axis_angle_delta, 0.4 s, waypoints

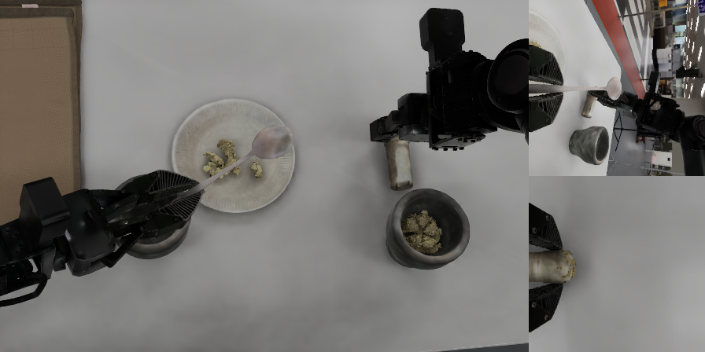R 556 -325 23, 24 1 -97, -1 -100 -1, 39. L 425 -12 152, 43 -87 -24, -90 -44 0, 9. Camera 148 4 915, 36 -13 -92, -5 -99 12

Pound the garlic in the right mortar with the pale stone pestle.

right position: -0.2 0.1 -0.6; rotation: -0.40 0.92 -0.06 0.6; gripper: 5.3
left position: 0.1 0.1 -0.1; rotation: 0.88 -0.07 0.48 0.2; gripper: 0.0
